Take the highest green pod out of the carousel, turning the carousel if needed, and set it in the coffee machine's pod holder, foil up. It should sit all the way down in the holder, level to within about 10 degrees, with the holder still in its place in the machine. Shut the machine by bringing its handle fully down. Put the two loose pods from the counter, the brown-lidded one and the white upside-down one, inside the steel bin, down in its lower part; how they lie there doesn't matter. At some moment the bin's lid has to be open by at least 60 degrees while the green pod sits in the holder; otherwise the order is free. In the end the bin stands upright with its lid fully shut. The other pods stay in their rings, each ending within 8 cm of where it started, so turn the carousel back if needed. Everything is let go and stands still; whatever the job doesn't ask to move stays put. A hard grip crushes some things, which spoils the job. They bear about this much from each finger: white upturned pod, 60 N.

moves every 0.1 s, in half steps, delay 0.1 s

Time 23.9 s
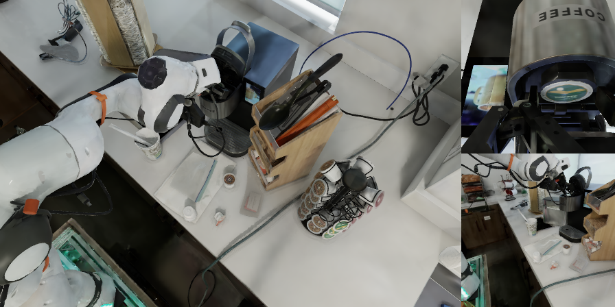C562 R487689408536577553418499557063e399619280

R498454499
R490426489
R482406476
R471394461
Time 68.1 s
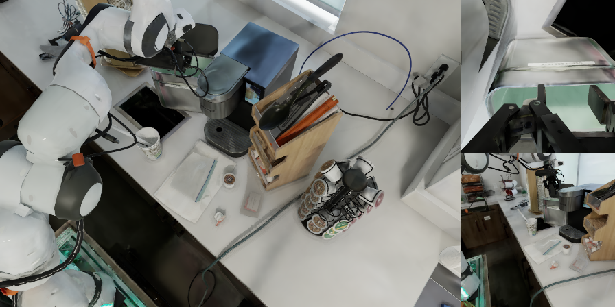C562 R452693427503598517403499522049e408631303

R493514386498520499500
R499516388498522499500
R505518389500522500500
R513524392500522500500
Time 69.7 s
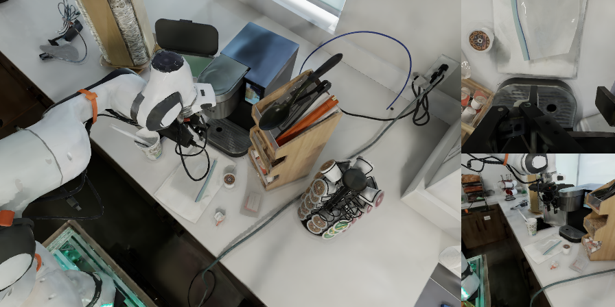C562 R469710375506600507416501554063e395617276

R559542441509526496500
R559542443509526496500
R561542444509526496508
R561544444507528496508
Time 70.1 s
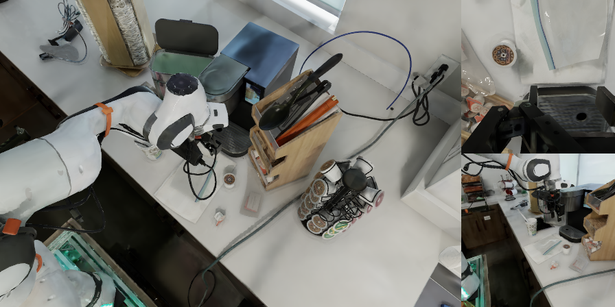C562 R479718364508599508423501564065e397617275

R560544446507528496506
R561548452507526496500
R558550460507524496500
R553550467507522496500
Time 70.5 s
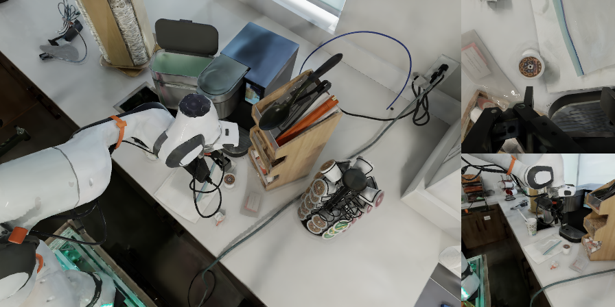C562 R487724355509599508430501571072e399618274

R546544475507518496500
R534542489505514497500
R523538498505510497500
R519534507505508497500
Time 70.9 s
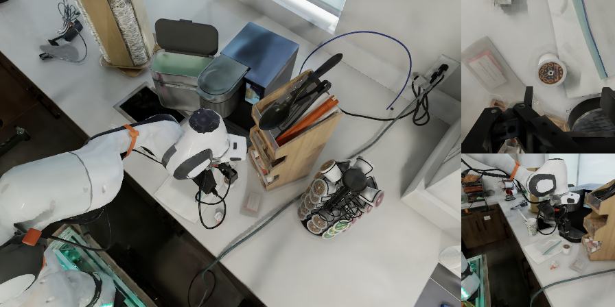C562 R491730352510599508433501575072e401618275

R516530509505508497500
R516526509505508497500
R515526506505508497500
R515524506505508495500
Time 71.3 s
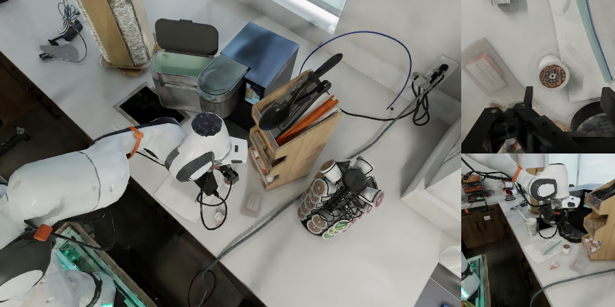C562 R491733352510599508434500575072e403619277

R515524506505508495500
R515518504505508495500
R514514504505508497500
R514508504505506497500
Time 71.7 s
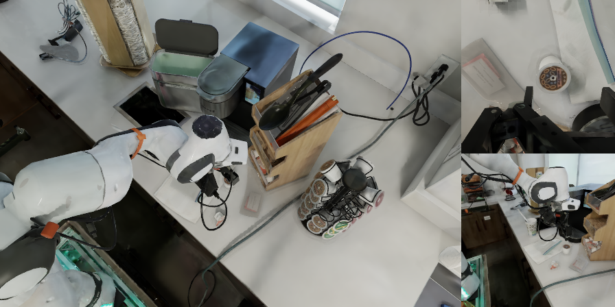C562 R492736352510599508434500575072e404619277

R514506504505506497500
R514504504505506497500
R514504504505506497500
R510506503503506497500
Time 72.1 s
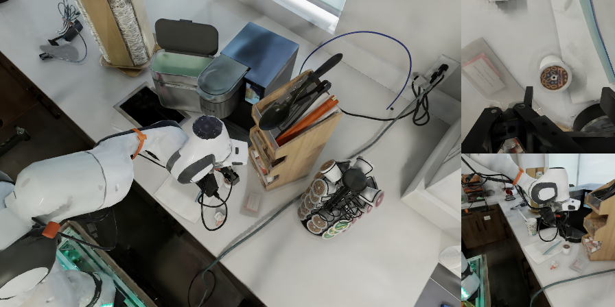C562 R493736352511599509435500576072e405620278

R506504502
hold
hold
hold
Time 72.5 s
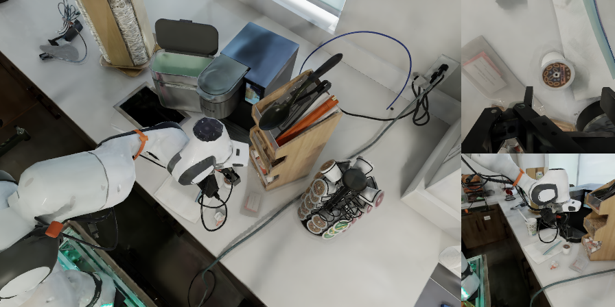C562 R494737353512599510436500577072e405620278

hold
R504526501
R508548502
R508550502
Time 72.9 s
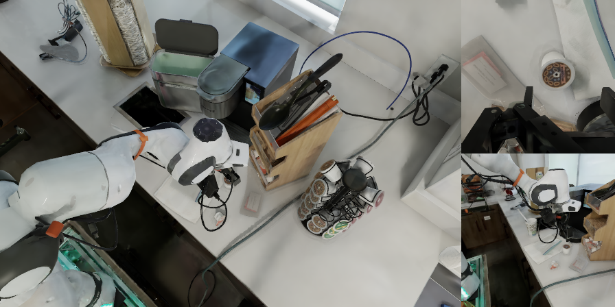C562 R494739353512599510437500577072e406620279

R510556503
R511550505
R511546505
R509540505
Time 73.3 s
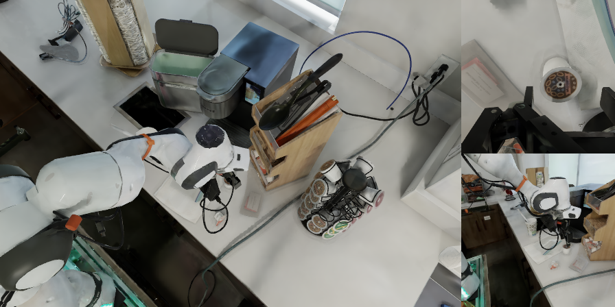C562 R494746353512599510437499577072e409622281

R509532505
R509526505
R508522502
R510520503
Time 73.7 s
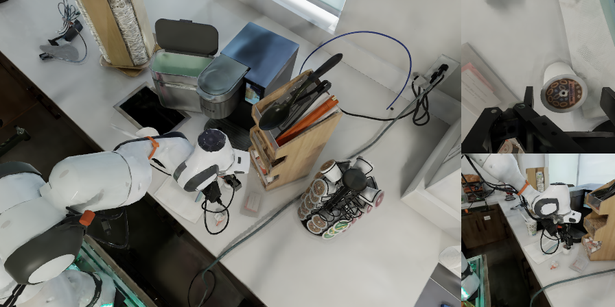C562 R495751354512599510437499577072e412623283

R509518505
R509518505
R507512504
R507508504
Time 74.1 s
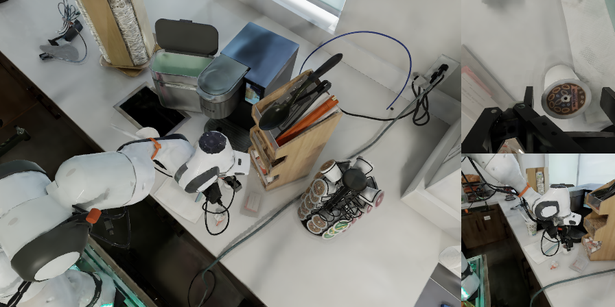C562 R495754354512599510437499578072e413624284

R508502502
R508500502
R508500502
R507500504
R507500504
R508500502
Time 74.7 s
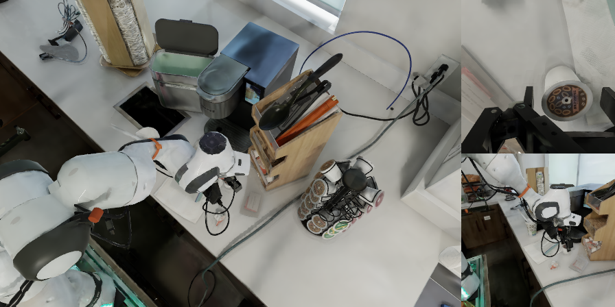C562 R496754354512599510437499577072e414625285

R504500501
hold
hold
hold
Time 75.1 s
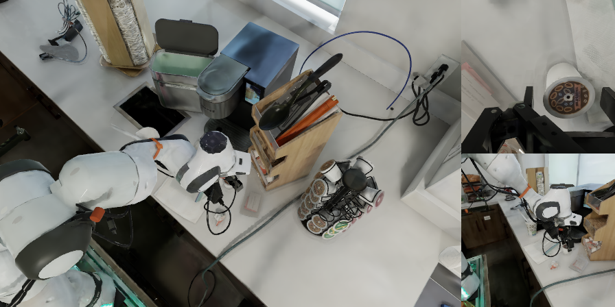C562 R496754354512599510436500577072e414625285

hold
hold
R498500499499500502460
R499500498499500502460
R499500498499500502460
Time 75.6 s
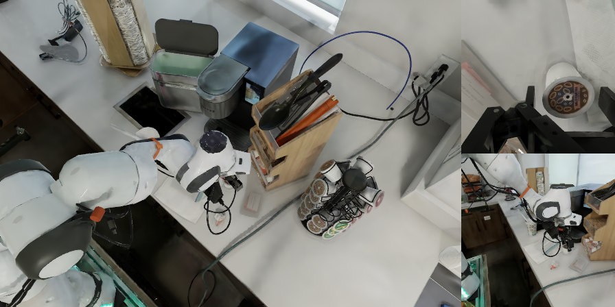C562 R496754354512599510436500577059e414625285

R498500499499500502460
R498500499499500502460
R498500499500500500460
R500500500500500500460
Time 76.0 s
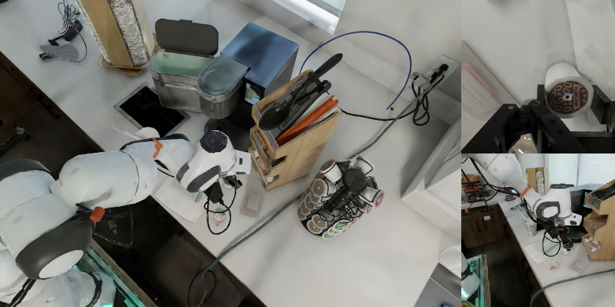C562 R496754354512599510436500577050e414625285

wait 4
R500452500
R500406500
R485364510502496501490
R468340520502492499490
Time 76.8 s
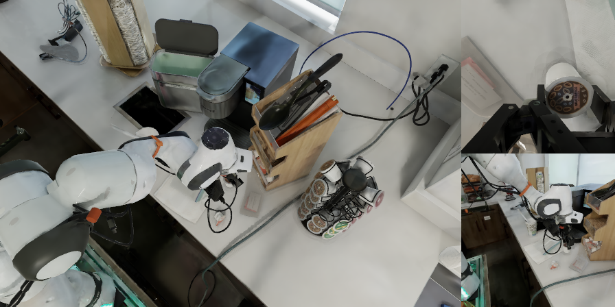C562 R497747355511599509436500577049e411623283

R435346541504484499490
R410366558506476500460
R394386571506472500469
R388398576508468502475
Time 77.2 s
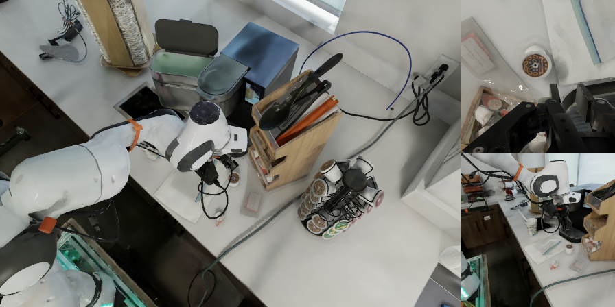C562 R490728361512599511431501573020e403619278

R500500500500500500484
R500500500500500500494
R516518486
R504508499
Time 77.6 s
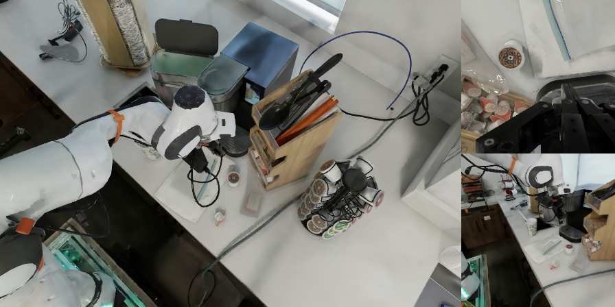C562 R484722365511599511428500570000e399618276

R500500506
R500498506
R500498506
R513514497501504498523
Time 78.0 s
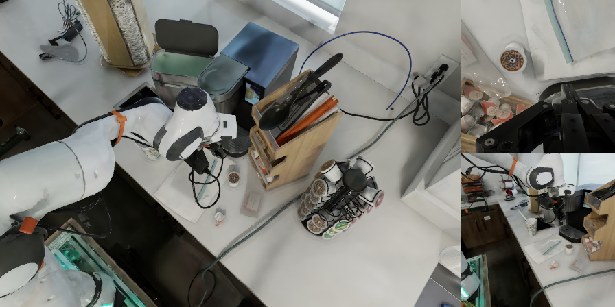C562 R484722365511599511428500570000e400618277

R526528488501510498523
R539544479501516498540
R547554473501520498534
R550562468501522498540
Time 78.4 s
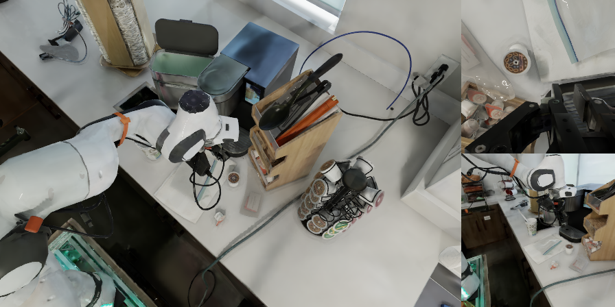C562 R487725364511599511431500573024e401619278

R551566466502524499538
R549570465503522497535
R547572465501520496526
R541576470501516496518
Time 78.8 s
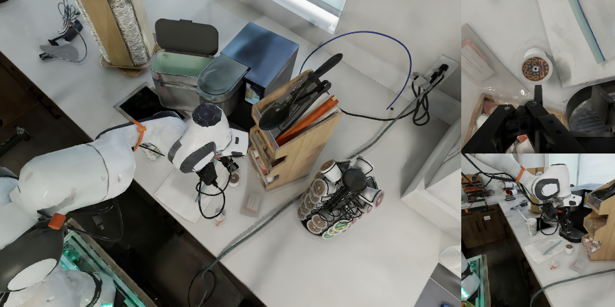C562 R495736359512599509440500580064e407621281

R535572476501514498509
R525558484501510498500
R519550491501506498500
R514542495
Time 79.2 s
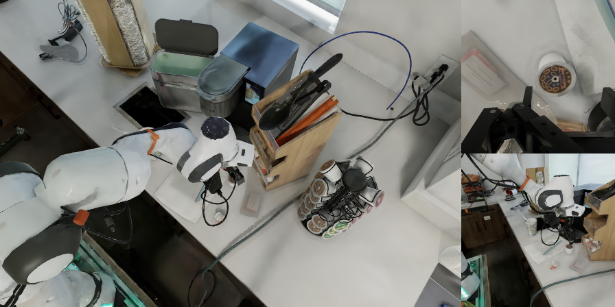C562 R499745356512599508444500583073e412624284

R513536499
R511528497
R511524497
R513522497
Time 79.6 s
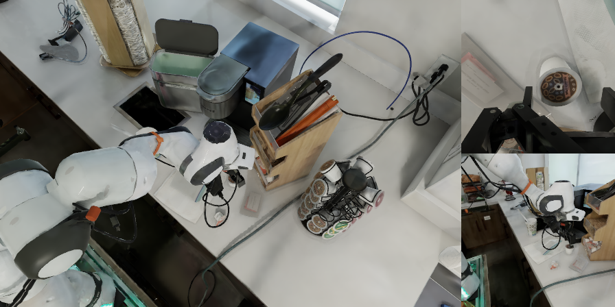C562 R499749357512599508444500583073e414625285

R513522497
R513522497
R513522497
R513520497
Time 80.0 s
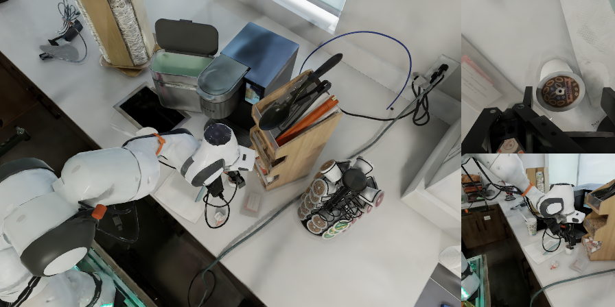C562 R499752357512599508444500583073e416626286

R513516497
R511510497
R511506497
R511502497
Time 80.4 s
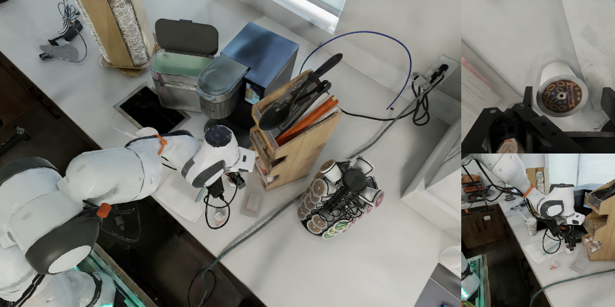C562 R499754357512599508444500583073e416627287

R511502497
R511502497
R509502496
R505502497
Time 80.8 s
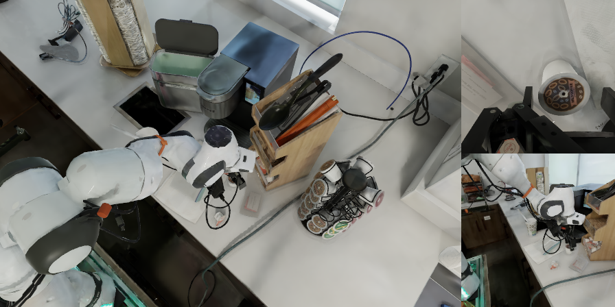C562 R500754357513599509445500583073e417627287

hold
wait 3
R495500497
R492502492
R492502492500500500460
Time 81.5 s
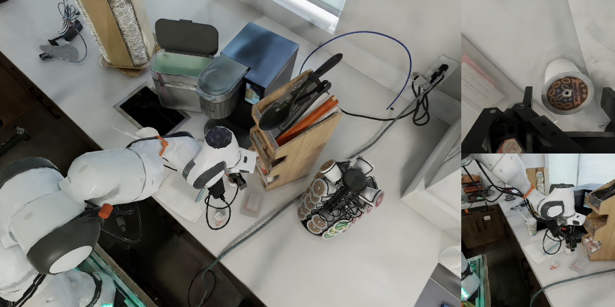C562 R501754356514599509445500584073e417627287

R492502492500500500460
R492500492500500500460
R494500492500500500460
R494500492500500500460
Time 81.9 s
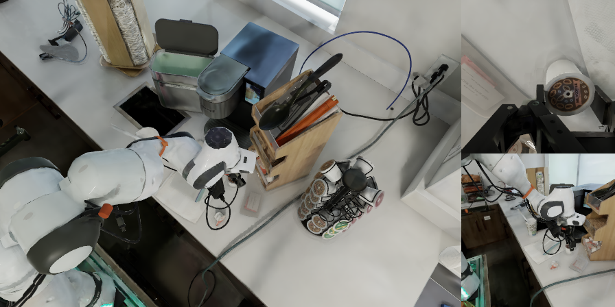C562 R501755356514599509445500584050e417627287

R492500492500500500460
R492500492500500500460
R492500492500500500460
R491500494
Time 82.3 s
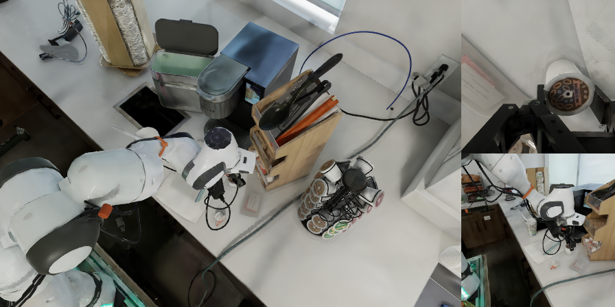C562 R501755356514599509445500584050e417627287

R493500494
R497500497
hold
R500452500
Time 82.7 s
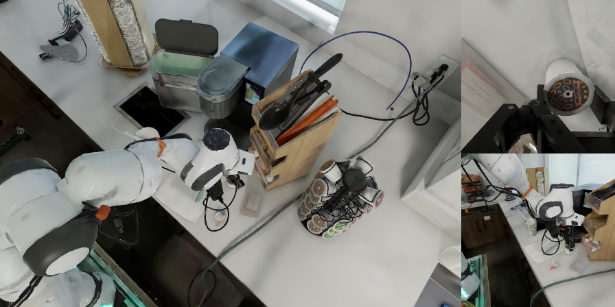C562 R500755355514599509445500584050e415626286

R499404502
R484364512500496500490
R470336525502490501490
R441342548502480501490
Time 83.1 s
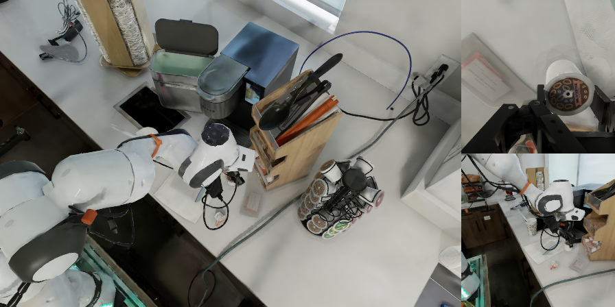C562 R500745355515598509445501584050e412623283

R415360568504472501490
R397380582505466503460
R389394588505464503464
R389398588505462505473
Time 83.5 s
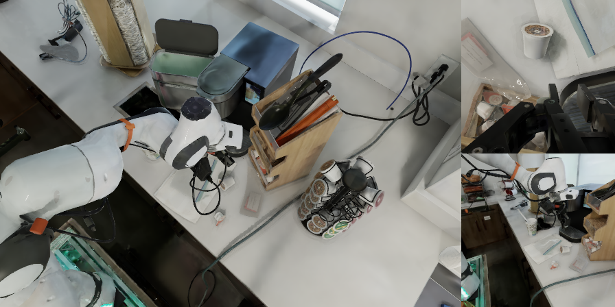C562 R487723365516598512434501575021e400618277

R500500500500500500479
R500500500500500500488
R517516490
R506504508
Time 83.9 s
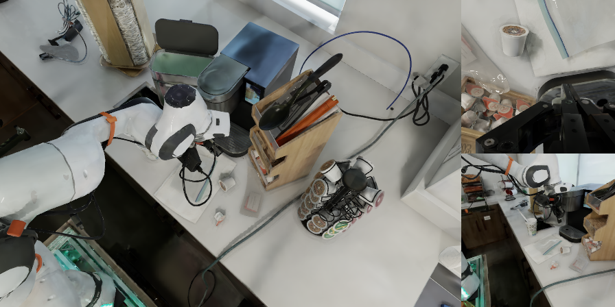C562 R482720366515598512432502573000e397617275

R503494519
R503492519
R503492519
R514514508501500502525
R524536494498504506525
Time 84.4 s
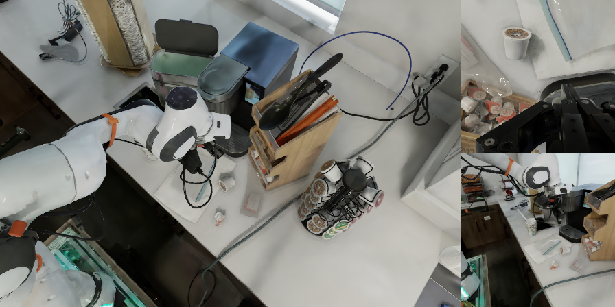C562 R482721365515598512432502573002e398618275

R534558480498508508540
R543572470495512509540
R547578465497514510540
R547582465497514510539
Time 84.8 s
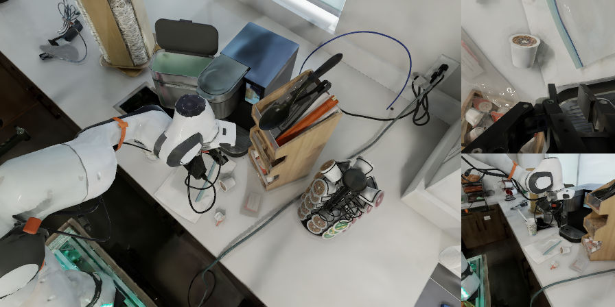C562 R486728361513599509435501576033e401619277

R544582468497512510532
R539584471498510508524
R531584484500508506515
R525580492501504504506
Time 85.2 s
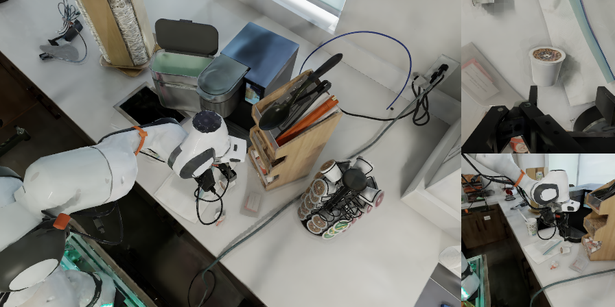C562 R492742355509599505440501580071e408621281

R516560500
R513552506
R512542508
R511538505
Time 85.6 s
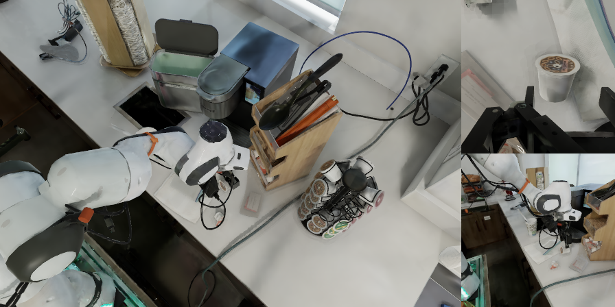C562 R493750354508600505440501580070e412624284

R511528505
R512526503
R512522503
R512522503
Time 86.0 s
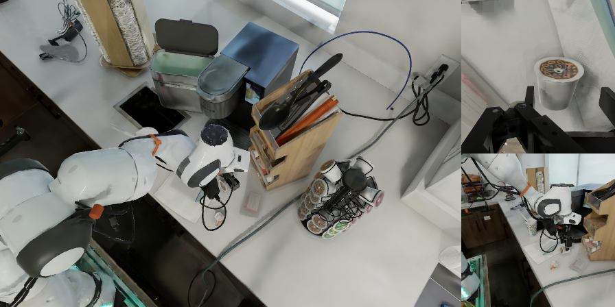C562 R493755355508600505440501580070e414625286

R512522503
R512524503
R512524503
R512518503
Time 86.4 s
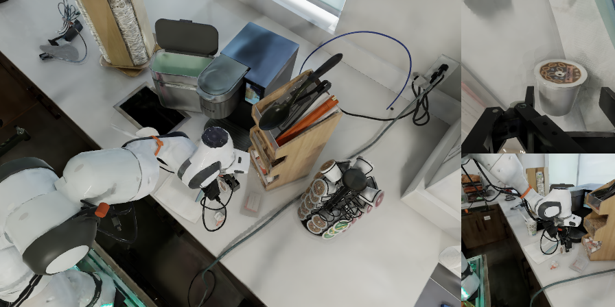C562 R494757355508600505440501580070e416626287

R510512503
R510506503
R510504503
R510502503
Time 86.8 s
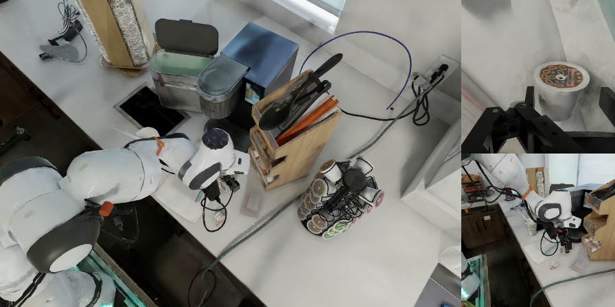C562 R494759355508600505440501580070e416627287

R510502503
R510502503
R507502504
R507502506
R503502505
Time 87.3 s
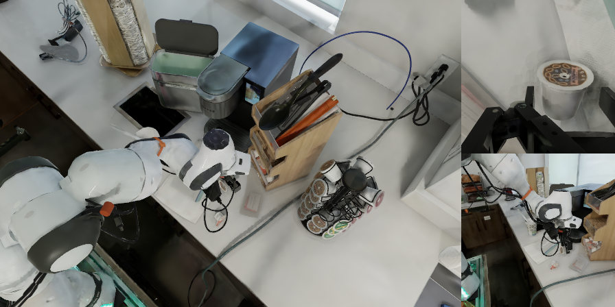C562 R495759355508599505440501580070e417627288

R501500504
hold
hold
hold
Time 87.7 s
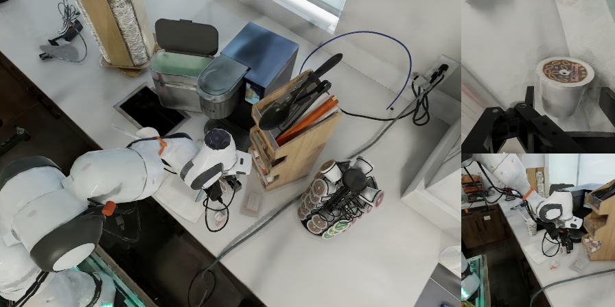C562 R495759355508599506440500580070e417627288

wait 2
R494502490
R492504483
R491504481
R489504480
R490502485500502500460
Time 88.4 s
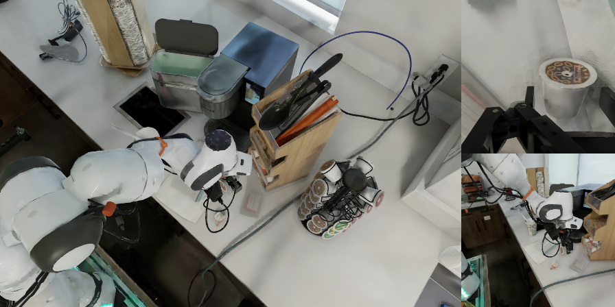C562 R495760354508600506440500580070e417627288

R489500487500500500460
R490498489502500501460
R490498491502500501460
R490498491500500500460
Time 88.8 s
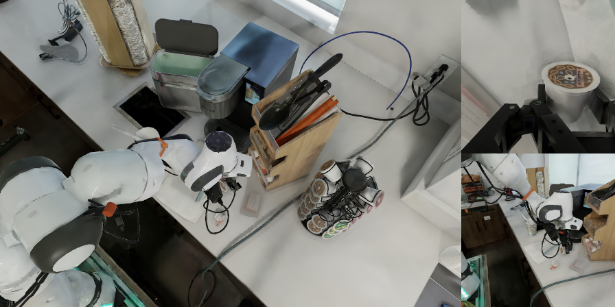C562 R495760354507600506440499580039e417627288

R490498491500500500461
R490498491500500500466
R489498493500500500466
R491498494500500500466
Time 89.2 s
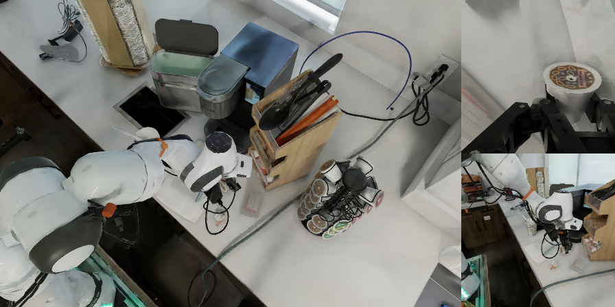C562 R495760353507600506440499580034e417627287

R495498497
hold
hold
R503498503
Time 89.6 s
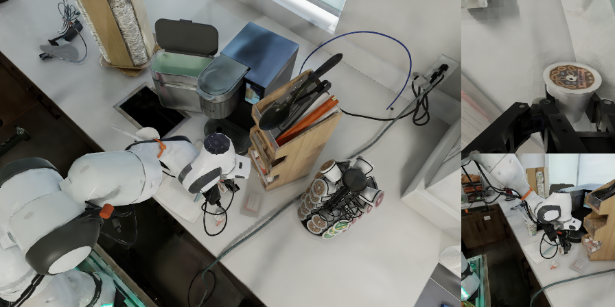C562 R494760352507600506440499580034e416627287

R503494503
R503490503
R503478503
R503470503
R501458502
R498450499
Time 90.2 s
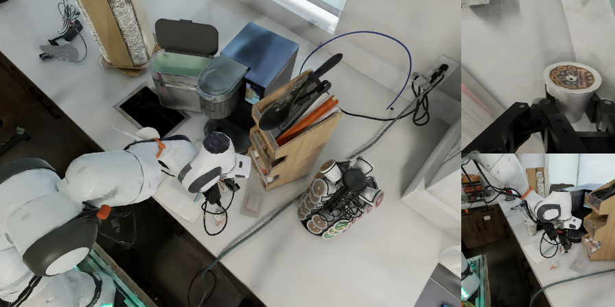C562 R494758353508599507440499580034e416626286

R497460497
R496472499
R496486499
R496496499
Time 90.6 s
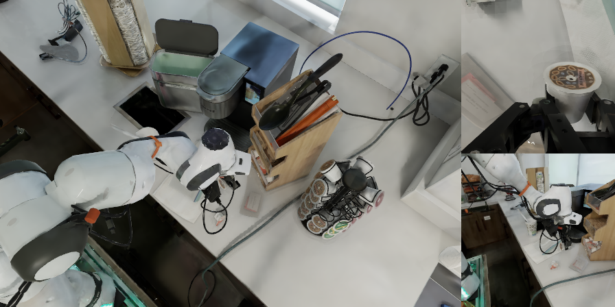C562 R495752353509599507440499580034e413624284

R496500499
R496500499
hold
R501496502
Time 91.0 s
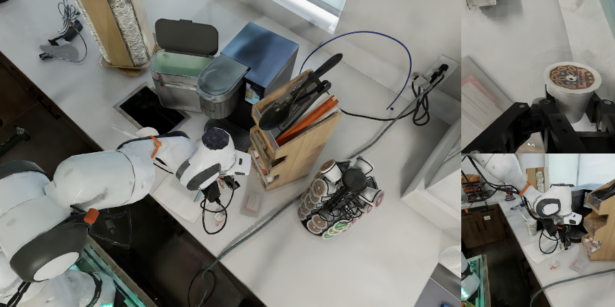C562 R494753352508600506440499580034e413624284

R503496505
R503496505
R503498503
hold
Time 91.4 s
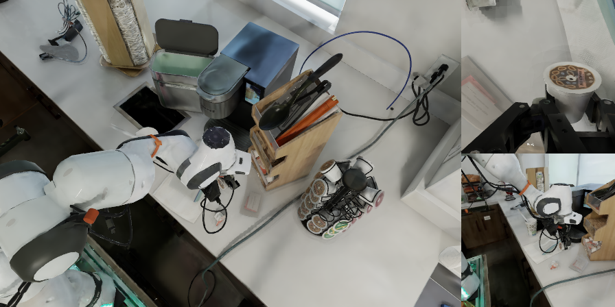C562 R494752352507600506440499580034e413624284

hold
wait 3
R500468500
R499432502
R486396513501496498490
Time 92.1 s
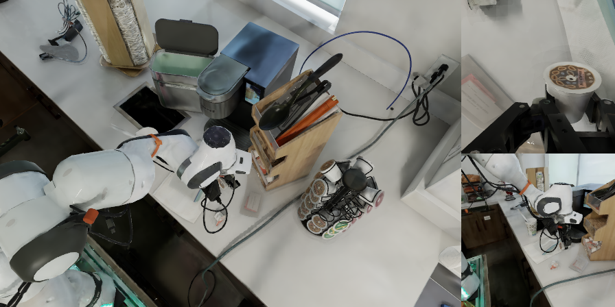C562 R494751352507600506440499580034e412624284

R471370523503492497490
R442368545505484497490
R421378562505476497490
R408390573507472498490
